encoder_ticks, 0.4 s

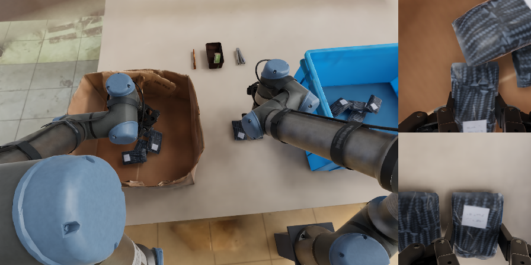R joints -62 -110 -116 -54 95 26, 461 -225 22, -20 -1 -98, 2 -100 0, 51. L joints -87 -109 -121 -40 91 125, 503 248 20, 1 2 -100, -84 54 0, 43. Camera 119 55 835, 39 -5 -92, -9 -100 2
1344,800,727,1429,3132,2342,51,1056,809,675,1598,3085,3468,43

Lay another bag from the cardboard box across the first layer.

1344,814,733,1408,3131,2340,60,1057,825,683,1574,3082,3469,2
